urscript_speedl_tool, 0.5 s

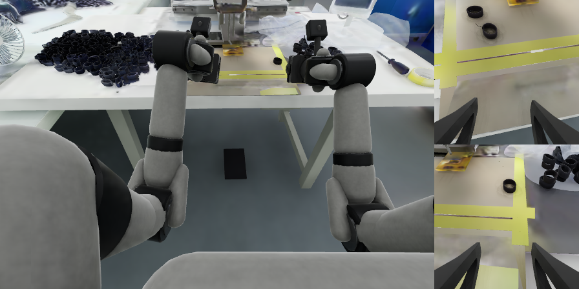R 230 299 590, -7 43 90, 100 1 7, 50. L -33 296 567, 17 58 80, 98 0 -21, 53. Base. Camera 368, 0 72 69, 100 0 0

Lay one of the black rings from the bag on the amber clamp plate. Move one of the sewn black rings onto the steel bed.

speedl(in_tool([0.000, 0.000, 0.000, 0.00, 0.00, 0.00]), a=5) # right
rq_move(115) # right
speedl(in_tool([0.000, 0.000, 0.000, 0.00, 0.00, 0.00]), a=5) # left
rq_move(107) # left
set_base([0.049, 0.000, 0.000])
